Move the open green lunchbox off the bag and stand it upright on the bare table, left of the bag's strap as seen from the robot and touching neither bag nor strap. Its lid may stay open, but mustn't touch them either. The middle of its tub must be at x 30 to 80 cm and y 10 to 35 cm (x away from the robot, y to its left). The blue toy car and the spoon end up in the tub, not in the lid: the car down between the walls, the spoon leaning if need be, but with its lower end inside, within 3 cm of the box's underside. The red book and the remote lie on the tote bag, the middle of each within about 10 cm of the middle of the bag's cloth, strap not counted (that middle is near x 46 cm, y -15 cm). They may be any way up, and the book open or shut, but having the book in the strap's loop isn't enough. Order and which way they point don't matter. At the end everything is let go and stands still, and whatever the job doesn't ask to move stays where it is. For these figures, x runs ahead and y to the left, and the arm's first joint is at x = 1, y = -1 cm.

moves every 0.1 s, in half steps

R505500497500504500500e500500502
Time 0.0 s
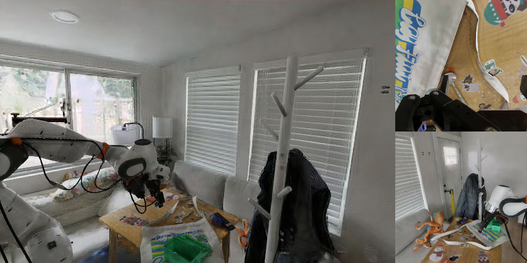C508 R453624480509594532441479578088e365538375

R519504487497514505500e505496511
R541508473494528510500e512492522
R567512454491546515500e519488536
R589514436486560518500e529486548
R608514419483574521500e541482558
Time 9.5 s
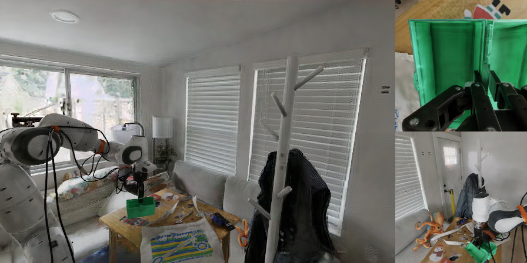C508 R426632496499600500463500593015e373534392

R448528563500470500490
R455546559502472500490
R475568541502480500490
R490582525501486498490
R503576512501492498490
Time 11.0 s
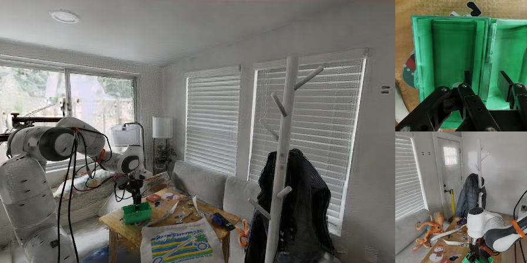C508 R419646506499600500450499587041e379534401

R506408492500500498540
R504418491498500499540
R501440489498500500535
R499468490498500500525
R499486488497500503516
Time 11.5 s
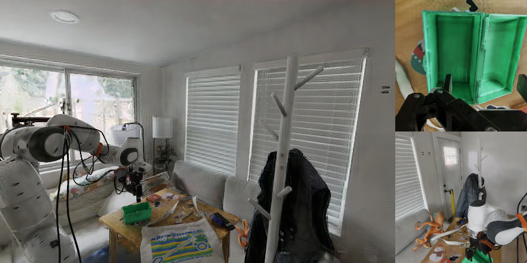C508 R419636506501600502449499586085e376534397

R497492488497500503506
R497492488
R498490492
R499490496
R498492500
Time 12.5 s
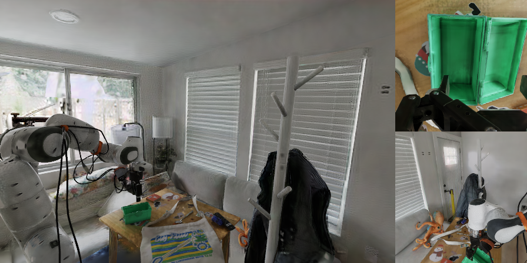C508 R419634505500600500449500586088e376534397

R512500507e508500508
R545494522501500504500e527500526
R597488541503500505500e555502554
R663486558504500507500e593508584
R729496566504500509500e631520611
R790516555502500508500e665536630
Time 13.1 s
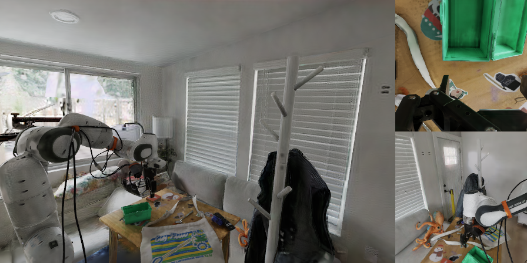C508 R442629509497600506450493586088e385535403

R725528542e635536608
R747548522494500501500e647554607
R768558498494500500500e659572598
R706546498493498498500e626560573
R733558468493500496500e636576567
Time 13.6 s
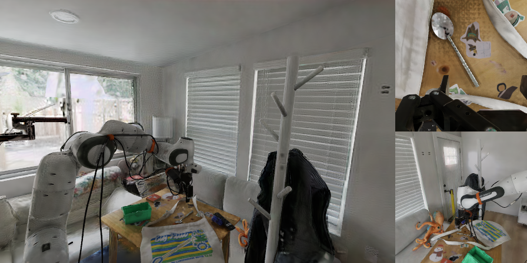C508 R488634507496600507452492587088e408542417

R739570444490500494500e636588558
R744574422488500493500e636596550
R719576418486500493500e624596543
R658566441488500495500e597582533
R592546479491498496500e563558528
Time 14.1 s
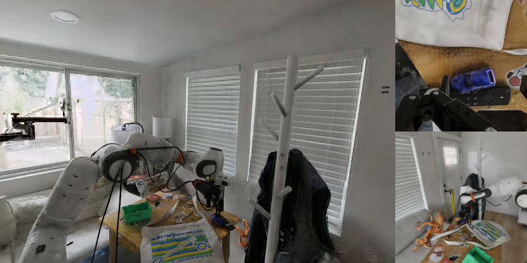C508 R526644490498600503453496588088e426554422

R541528508493498498500
R515514519493496498500
R508510516493498498500
R507512511493498496500
R508518508493498496500
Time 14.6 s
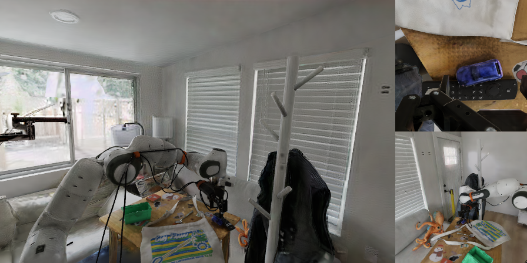C508 R529644491499600503452497588088e429556423

R506520507493500498500
R506516507
R505508503
hold
R501496498
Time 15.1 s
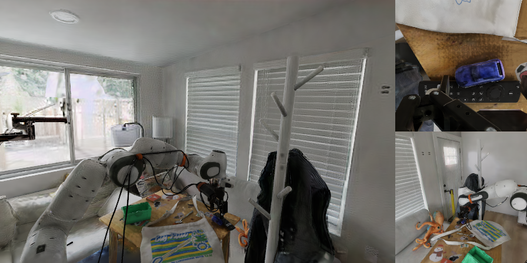C508 R530647492500600500452500588088e431559425

R500494498
R497496497
R497498497
R497498497
R497498497
R495498497
R496498499
R496498499
R496498499
R496498499
R498498499
R497498497
R497498497
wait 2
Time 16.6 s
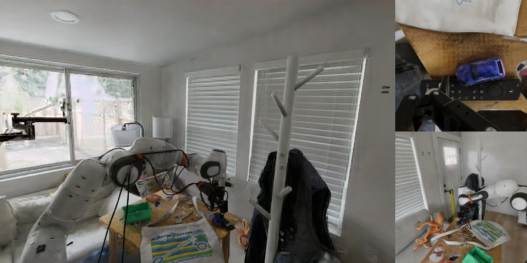C508 R530646492500600500452500588088e431558425

R496502499
R496502499
hold
hold
hold
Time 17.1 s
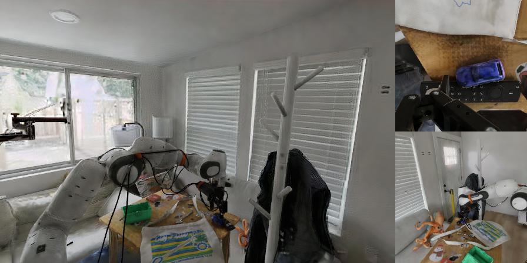C508 R529646492499600499452500588088e430558425

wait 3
R507518504
R512530505
R514534507
R517538510
R519540512
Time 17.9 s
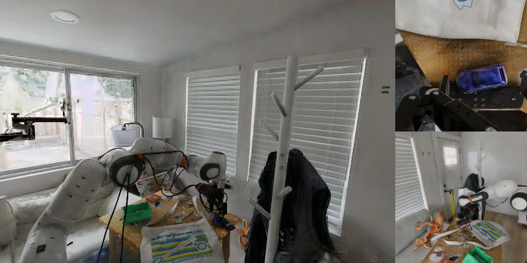C508 R529649491499600499452501588088e431558425

R517538512503498497500
R517532512
R517530510
R517528510
R517530508
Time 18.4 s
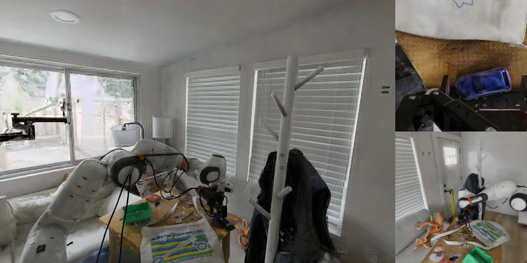C508 R529653491499600499452500588088e431559425

R517532508
R515526509
R515520511
R517516510
R517512510
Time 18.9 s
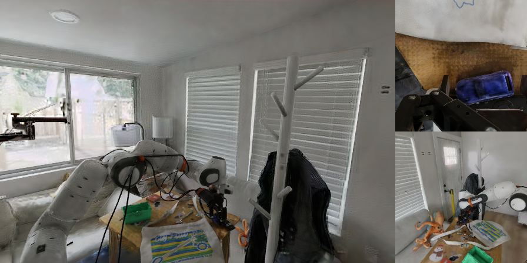C508 R529655491499600499452500588088e432560426

R517512510
R517512510
R515512509
R512508507
R510504506
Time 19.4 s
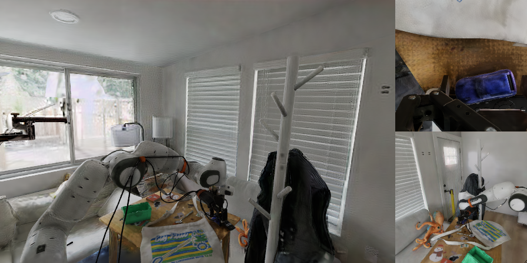C508 R530657492500600500452500588088e432561426

R507498504
R505496503
R502496501
hold
hold
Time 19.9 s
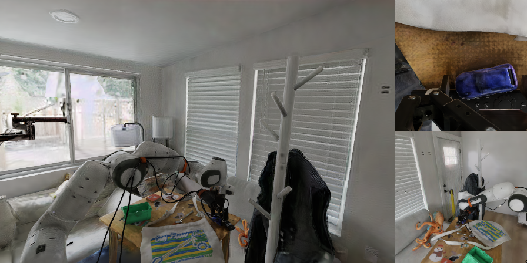C508 R531657493501600500451500587088e433561426

R496500499
R496500499
R496500499
R496500499
R496500499
R496500499
R496500499
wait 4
R498498500500500500460
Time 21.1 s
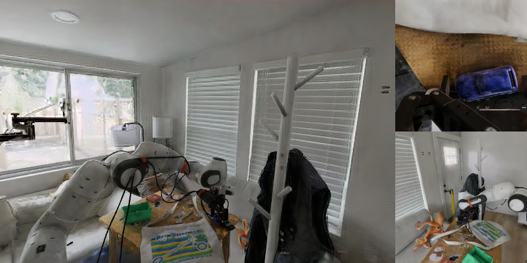C508 R531657493500600500451500587086e433561426

R498500500500500500460
R500500500500500500460
R500500500500500500460
R500500500500500500460
R500500500500500500460
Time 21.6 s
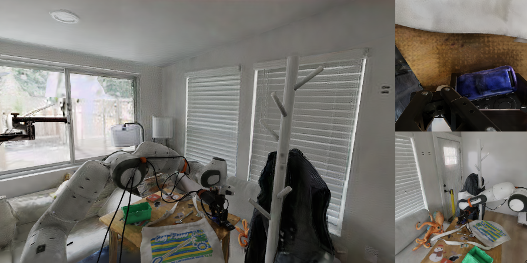C508 R531657493500600500451500587071e433561426

R500482500500500500460
R500466500
R500436500
R500410500
R498386499
